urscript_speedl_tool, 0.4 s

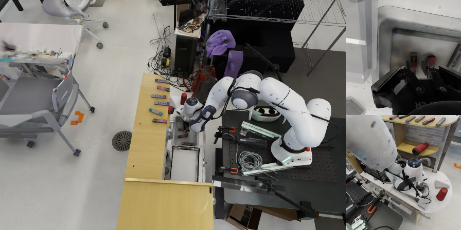R 86 1509 787, -7 100 -2, 8 -2 -100, 36. Camera 1469, 0 86 51, 100 0 0

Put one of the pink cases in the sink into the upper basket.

speedl(in_tool([0.000, 0.000, 0.002, 0.00, 0.00, 0.00]), a=5)
rq_move(153)
